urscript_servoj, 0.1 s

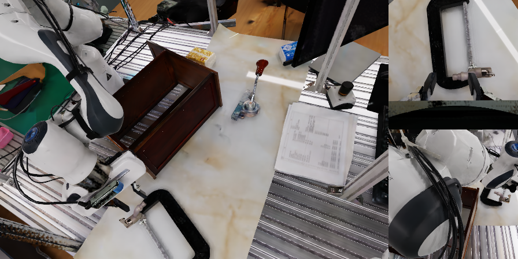R joints -52 22 12 -117 14 153 23, 509 -416 157, 32 -2 -95, -51 -85 -16, 54. Camera 857 -437 795, -38 40 -84, 88 44 -19
servoj([-0.9085, 0.3853, 0.2051, -2.0387, 0.2520, 2.6651, 0.3944])
rq_move(81)

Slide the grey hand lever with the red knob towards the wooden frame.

servoj([-0.8141, 0.3716, 0.1557, -2.0018, 0.1668, 2.5876, 0.5584])
rq_move(78)
